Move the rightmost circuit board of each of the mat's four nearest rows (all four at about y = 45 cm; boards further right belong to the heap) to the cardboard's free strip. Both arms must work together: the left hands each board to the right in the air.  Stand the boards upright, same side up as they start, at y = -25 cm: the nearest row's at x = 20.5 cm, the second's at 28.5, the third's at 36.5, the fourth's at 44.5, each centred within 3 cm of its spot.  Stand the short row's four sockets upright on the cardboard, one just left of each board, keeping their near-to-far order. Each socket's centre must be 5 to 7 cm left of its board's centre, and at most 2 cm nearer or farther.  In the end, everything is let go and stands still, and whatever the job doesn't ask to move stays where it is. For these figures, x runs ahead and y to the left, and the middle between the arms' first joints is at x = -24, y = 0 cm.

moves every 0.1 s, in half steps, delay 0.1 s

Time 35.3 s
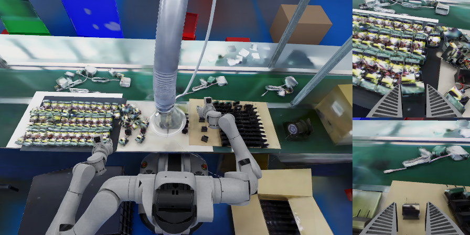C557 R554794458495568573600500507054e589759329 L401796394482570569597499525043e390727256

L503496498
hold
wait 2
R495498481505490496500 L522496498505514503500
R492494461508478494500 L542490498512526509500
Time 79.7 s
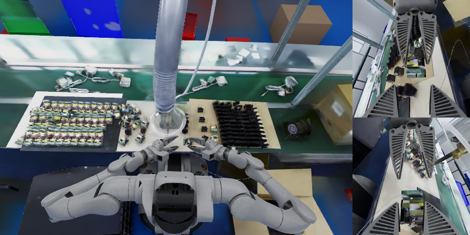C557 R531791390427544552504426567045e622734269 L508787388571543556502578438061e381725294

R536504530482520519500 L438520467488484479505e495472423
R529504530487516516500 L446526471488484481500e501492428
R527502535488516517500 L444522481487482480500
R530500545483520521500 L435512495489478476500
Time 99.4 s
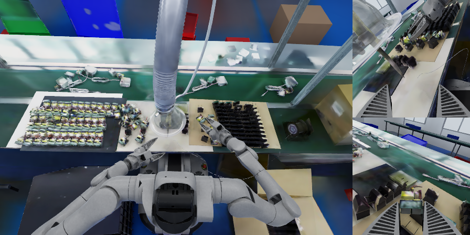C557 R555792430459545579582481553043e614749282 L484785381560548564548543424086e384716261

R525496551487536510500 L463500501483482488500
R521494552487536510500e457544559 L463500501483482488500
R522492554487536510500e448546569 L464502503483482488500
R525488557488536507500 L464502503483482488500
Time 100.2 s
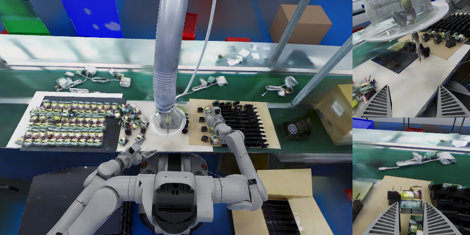C557 R567794450498560580600497504043e589766309 L470784382552554566572514432086e390718250

R505528542491522507500e448502554 L472498507488486491500
R507532528492518503500e469498538 L478498505491490492500
R506522518498510501500 L482498504493492495500
R499524508 L487500503495494497500
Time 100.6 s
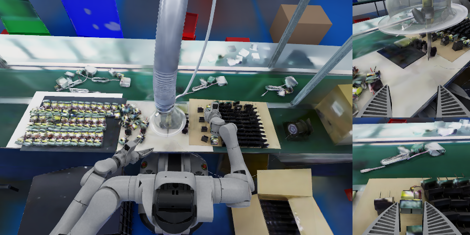C557 R568800455506564576600499493043e580767318 L466784383551555566577506436086e392720249

R505524503 L490500503495496497500e495496504
R506524498 L491500502496496498500e494494505
R506522498 L491504502
R504518499 L493504501497498500500
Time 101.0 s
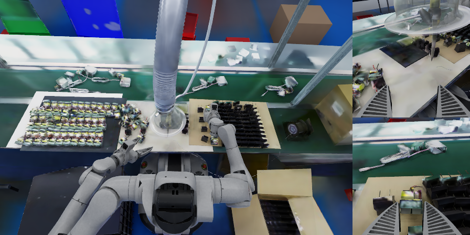C557 R568804456505564577600500493043e580767317 L464783384550556566579502439086e391720249

R504516499 L494502499496498498500
R504514499 L493502501
R506516498 L494502502499496498500
R506516498 L493502501
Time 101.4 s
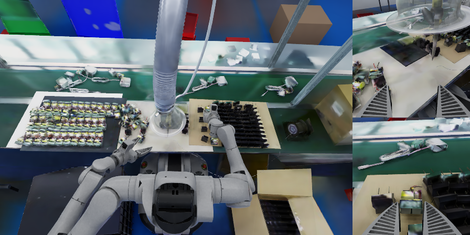C557 R568806456505564577600500493043e580767316 L463783384549557566580501440086e391720249

R503512498 L494502499e492490503
R503506498 L499502498e492490506
R504504499
R504504499
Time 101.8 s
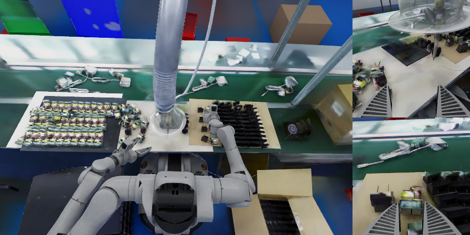C557 R568807456506564577600500493043e580767315 L463783384549557566580500440086e391719249

R503504498
R503504498
R503504498
R502504499
hold
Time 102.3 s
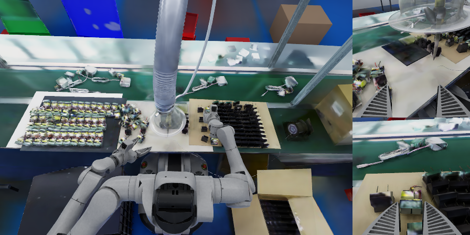C557 R568807456506564577600500493043e580767315 L463783384549557566580500440086e391719249

hold
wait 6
R502502499500500500514
R502502499500500500512
R502500499498500501507
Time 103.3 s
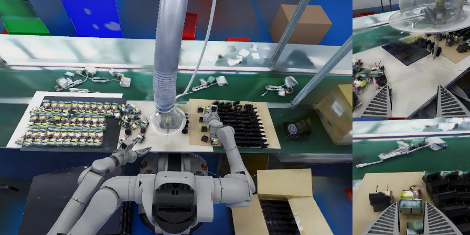C557 R568807456506564577600500492050e580767315 L463783384549557566580500440086e391719249

hold
hold
R497496502
R498466491
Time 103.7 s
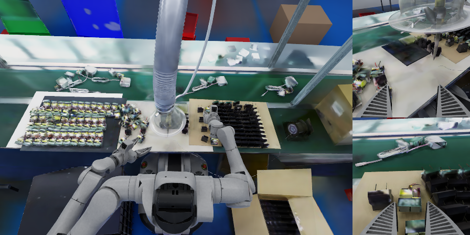C557 R569808456506564576600500492053e580767315 L463783384549557566580500440086e391719249

R498438478
R494424477
R492426473
R493454485
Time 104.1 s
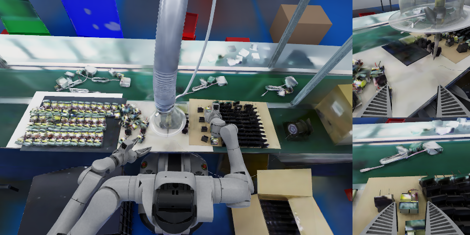C557 R569795451506565576600500492053e578767317 L463783384549557566580500440086e391719249

R493484498
hold
hold
hold
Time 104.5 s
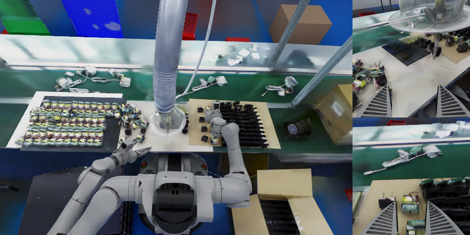C557 R569793450506565576600500492053e577767318 L463783384549557566580500440086e391719249

hold
hold
hold
hold
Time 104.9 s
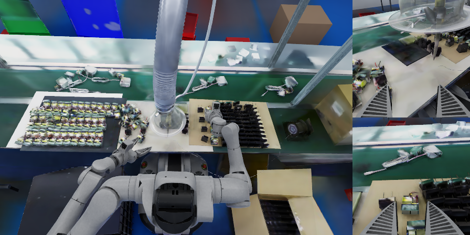C557 R569793451506565576600500492053e577767318 L463783384549557566580500440086e391719249

hold
hold
hold
hold
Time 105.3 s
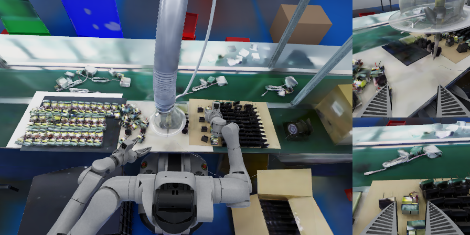C557 R569793451506565576600500492053e577767318 L463783384549557566580500440086e391719249

hold
hold
hold
hold
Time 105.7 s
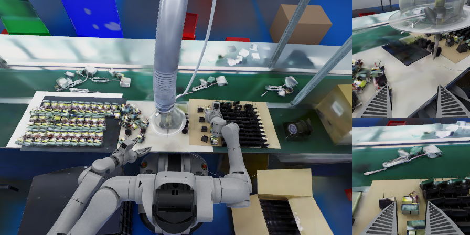C557 R569793451506565576600500492053e577767318 L463783384549557566580500440086e391719249

done
